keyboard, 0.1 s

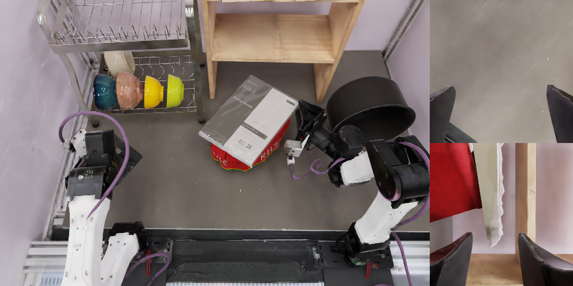R 217 800 551, -70 0 72, 0 -100 -1, 45. L -292 787 356, -28 78 56, 67 -26 70, 85. Camera 950, -4 88 48, 100 4 0

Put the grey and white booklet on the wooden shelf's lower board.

R> a2 w4 x1
